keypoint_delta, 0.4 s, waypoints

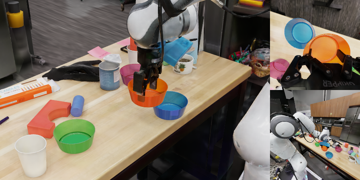R 38 566 934, -2 100 0, -46 -1 -89, 80. Camera 673, 0 51 86, 100 0 0

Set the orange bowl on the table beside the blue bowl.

R465543458510500505498501493
